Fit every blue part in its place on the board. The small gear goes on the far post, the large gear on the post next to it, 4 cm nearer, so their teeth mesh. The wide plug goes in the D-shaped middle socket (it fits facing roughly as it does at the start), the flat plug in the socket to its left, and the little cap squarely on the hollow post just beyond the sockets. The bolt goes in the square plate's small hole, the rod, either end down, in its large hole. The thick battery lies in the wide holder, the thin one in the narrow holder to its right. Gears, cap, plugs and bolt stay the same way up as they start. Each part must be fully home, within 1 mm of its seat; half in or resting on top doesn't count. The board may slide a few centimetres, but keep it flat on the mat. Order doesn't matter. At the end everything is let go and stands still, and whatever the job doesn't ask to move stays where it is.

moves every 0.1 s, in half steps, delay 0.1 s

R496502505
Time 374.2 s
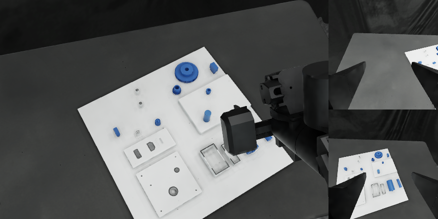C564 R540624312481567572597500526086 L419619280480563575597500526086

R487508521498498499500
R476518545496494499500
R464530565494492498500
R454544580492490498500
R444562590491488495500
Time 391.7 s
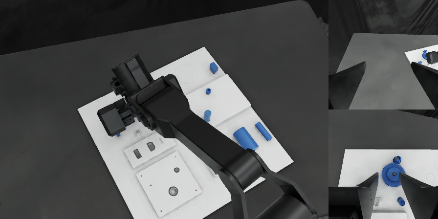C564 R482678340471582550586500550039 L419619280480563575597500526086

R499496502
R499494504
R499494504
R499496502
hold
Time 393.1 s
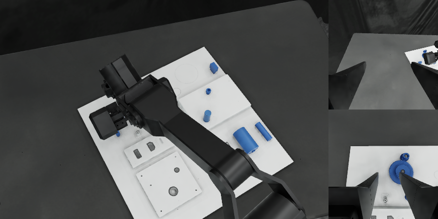C564 R475679333475588540586502551039 L419619280480563575597500526086

R463512441477500485500
R476504460486500490500
R491502483495500496500
hold
hold
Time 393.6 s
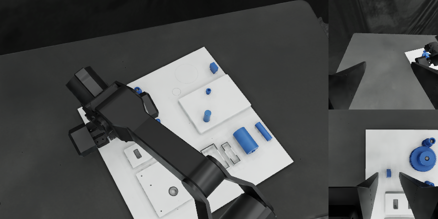C564 R470680324482594530586500551039 L419619280480563575597500526086

hold
hold
R502508501500500500482
R500516500498498499482
R500520500498498499491
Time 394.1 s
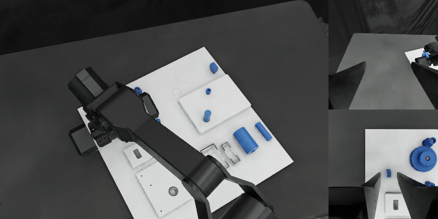C564 R470681324482594530586500550012 L419619280480563575597500526086

R499516502500498500509
R499514502
R500512500
R498510499
R498508499
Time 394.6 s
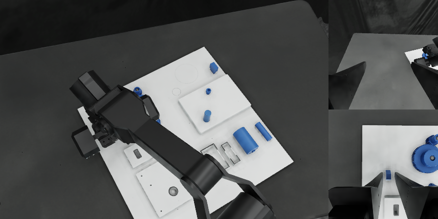C564 R470684324482594530586500551022 L419619280480563575597500526086

R500504500500500500484
R502504499500500500484
hold
hold
R499492498
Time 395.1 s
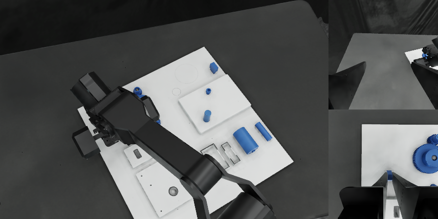C564 R470685324482593530586500551006 L419619280480563575597500526086

R500486500
R504478495
R509476490
R506484493
R502494499
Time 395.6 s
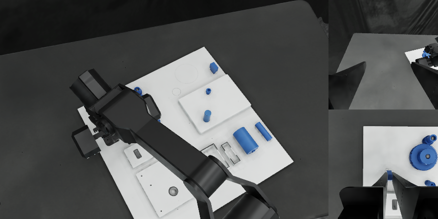C564 R471681323482594530586500551006 L419619280480563575597500526086

R500500500
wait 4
R504500495
R516498482
R531498465
R543500452500502500500
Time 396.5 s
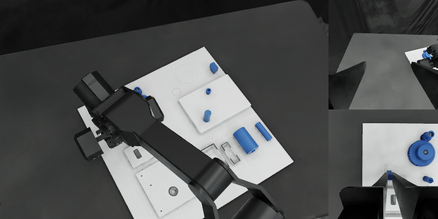C564 R475680320482594530586500551006 L419619280480563575597500526086

R546502449
R543504452
R530504469
R512502487
hold
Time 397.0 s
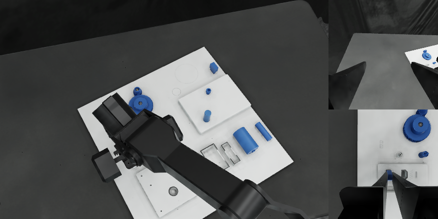C564 R483681310482594530586500551006 L419619280480563575597500526086

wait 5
R498502499
R502506499
R503510497
R502510499
R500512500
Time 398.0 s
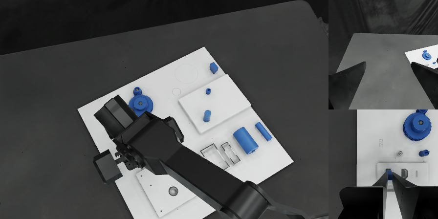C564 R483682310482594530586501550006 L419619280480563575597500526086

R500512500
R502512499
R502512499
R501512498
R501512498
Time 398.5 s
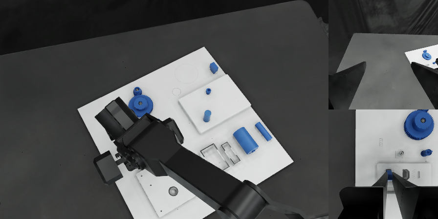C564 R483684310481593531586501550006 L419619280480563575597500526086

R502510499
R502510499
R502508499
R501506498
R501506496
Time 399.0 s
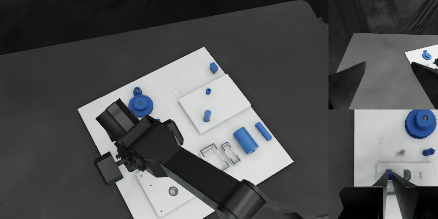C564 R483685310481593531586501550006 L419619280480563575597500526086

R503506497
R503506497
R501504498
R501504498
R501504498
hold
R500500500
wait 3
R500500500500500500509
R500500500500500500509
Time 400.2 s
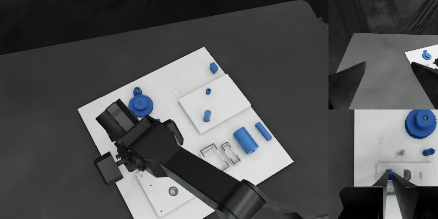C564 R483685310482593531586501550008 L419619280480563575597500526086

R500482500500500500507
R500462500
R502460507501500502509
R504464514501500502509
R503480511502500501506
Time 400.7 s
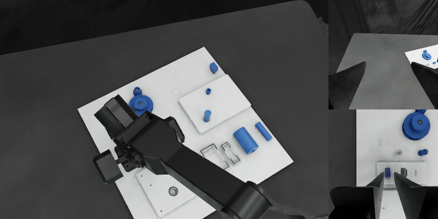C564 R484680311482594530587501550026 L419619280480563575597500526086

R501490504
R498494501
R499496504
R499494504
R499494502
R498494501
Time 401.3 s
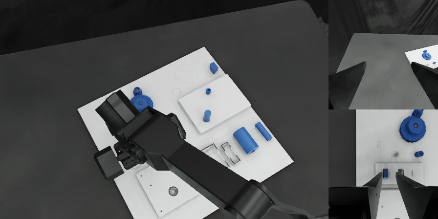C564 R484679311482594530587501550026 L419619280480563575597500526086

hold
hold
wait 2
R521504542
R564510617
R584514639
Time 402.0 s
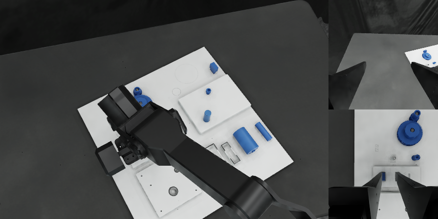C564 R489679321482593530587501550026 L419619280480563575597500526086

R550508577
R509504513
R495502496
R500500500
hold
